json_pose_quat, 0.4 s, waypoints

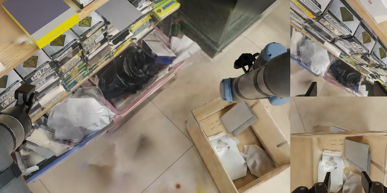R 551 -485 349, -4 7 -100, 26 -96 -8, 52. L 460 229 803, 59 -10 -80, 72 -38 58, 87. Camera 124 10 1556, 38 -8 -92, -20 -98 0
{"right": {"position": [0.551, -0.485, 0.349], "rotation": [0.036, -0.990, -0.132, 0.017], "gripper": 0.052}, "left": {"position": [0.460, 0.229, 0.803], "rotation": [0.212, 0.798, 0.514, 0.233], "gripper": 0.087}}

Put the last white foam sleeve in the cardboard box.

{"right": {"position": [0.548, -0.485, 0.421], "rotation": [0.037, -0.990, -0.132, 0.018], "gripper": 0.087}, "left": {"position": [0.460, 0.228, 0.803], "rotation": [0.212, 0.797, 0.515, 0.232], "gripper": 0.088}}
